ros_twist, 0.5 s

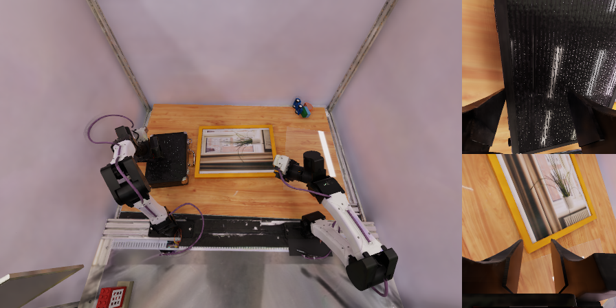R 231 -169 172, 53 69 -49, 84 -35 41, 42. L 337 433 76, 48 -15 -86, 11 -97 23, 92. Camera -167 14 959, 51 2 -86, 1 -100 -2

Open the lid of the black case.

right_twist: {linear: {x: 0.000, y: 0.000, z: 0.000}, angular: {x: 0.00, y: 0.00, z: 0.00}}
right_gripper: {position: 0.043}
left_twist: {linear: {x: 0.015, y: -0.085, z: 0.062}, angular: {x: 0.49, y: 0.11, z: -0.22}}
left_gripper: {position: 0.060}
